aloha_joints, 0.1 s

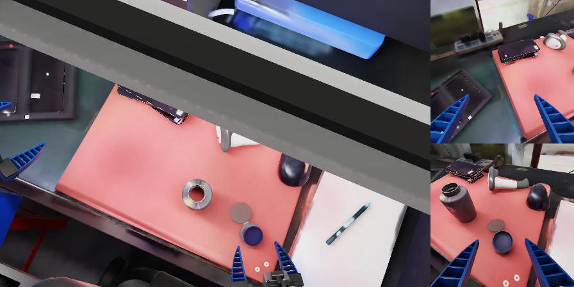R joints 43 -36 30 -137 -7 15 -91, 211 -95 127, 73 47 -50, 50 -86 -8, 72. L joints 31 23 56 -124 -87 -78 -36, 243 409 236, 75 -33 -58, -40 -92 1, 102. Camera 188 -11 1045, 21 9 -97, 39 -92 0
[0.542, 0.406, 0.970, -2.160, -1.526, -1.365, -0.620, 1.00, 0.755, -0.631, 0.521, -2.383, -0.124, 0.262, -1.583, 0.71]

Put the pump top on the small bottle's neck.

[0.542, 0.406, 0.970, -2.160, -1.526, -1.365, -0.620, 1.00, 0.726, -0.612, 0.533, -2.340, -0.124, 0.252, -1.586, 0.69]
